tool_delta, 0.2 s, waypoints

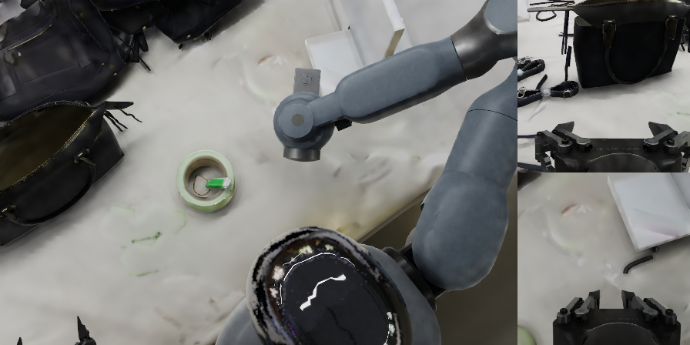R 81 1384 482, 3 96 29, 100 -1 -9, 30. L -366 1343 103, -28 57 77, 94 -1 35, 103. Camera 1455, 0 96 27, 100 0 0

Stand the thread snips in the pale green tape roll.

R508511510495501518501
